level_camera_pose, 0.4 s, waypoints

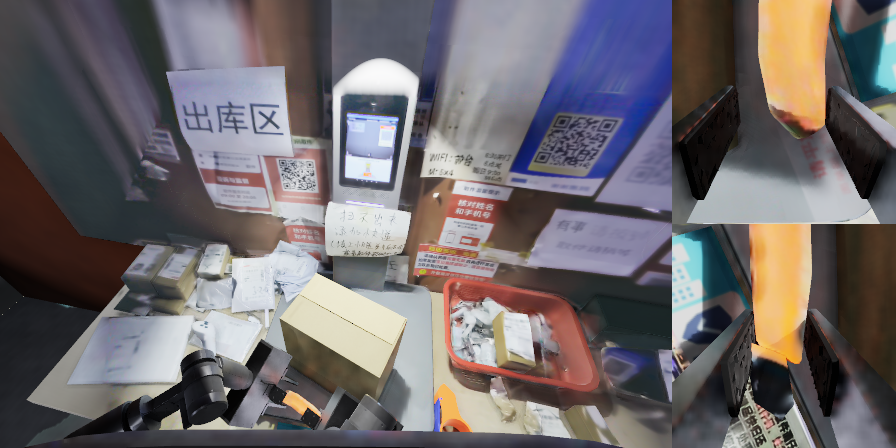R -33 852 235, -16 89 42, 53 -28 80, 26. L -120 854 298, 39 91 17, -48 35 -81, 48. Base. Camera 924, 0 68 73, 100 0 0
R492713309484589542553472580026 L470714324539591517452535419048 B500500500

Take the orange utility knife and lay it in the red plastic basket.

R520705292479592533561486578000 L461709326533594507451524416048
